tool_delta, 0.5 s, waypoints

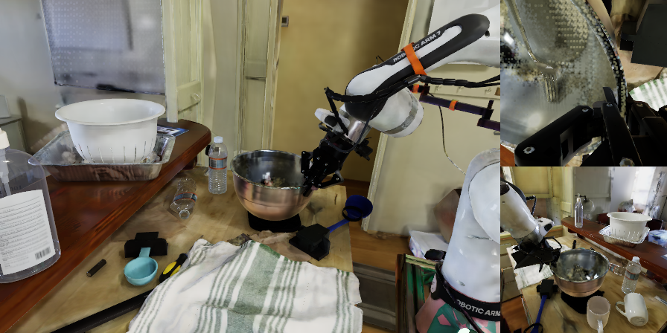R 162 383 751, -46 89 -5, 63 29 -72, 7. Camera 539, 2 39 92, 100 -5 0

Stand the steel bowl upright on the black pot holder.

R507499519500500498493
